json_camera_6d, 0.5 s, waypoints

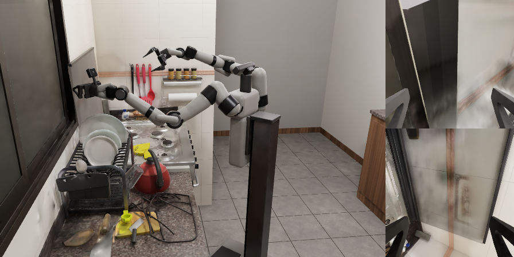R -251 -372 1986, -88 45 12, -46 -82 -34, 89. L -568 -207 1777, -83 -19 53, 56 -28 78, 89. Base. Camera 870, 0 -94 -34
{"right": {"position": [-0.251, -0.372, 1.986], "rotation": [0.057, 0.360, -0.931, -0.465, -0.816, -0.344], "gripper": 0.089}, "left": {"position": [-0.568, -0.207, 1.777], "rotation": [-0.002, -0.943, -0.332, 0.563, -0.275, 0.779], "gripper": 0.089}, "base": [0.000, 0.000, 0.000]}

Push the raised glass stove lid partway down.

{"right": {"position": [-0.251, -0.372, 1.986], "rotation": [0.056, 0.355, -0.933, -0.461, -0.820, -0.340], "gripper": 0.089}, "left": {"position": [-0.573, -0.196, 1.779], "rotation": [0.042, -0.932, -0.361, 0.609, -0.262, 0.748], "gripper": 0.089}, "base": [0.000, 0.000, 0.000]}
